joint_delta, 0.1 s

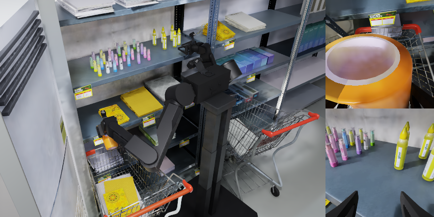R joints -42 29 7 -135 -40 -19 81, 417 -200 462, 92 36 -14, 37 -93 1, 55. L joints -34 -53 45 106 66 -25 -69, 273 505 172, 54 -12 -84, -24 -97 -2, 71. Camera -904 1084 1214, 63 -53 -56, -65 -76 0

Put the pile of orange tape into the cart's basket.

R394522596616537442510501 L468510442435440460522461
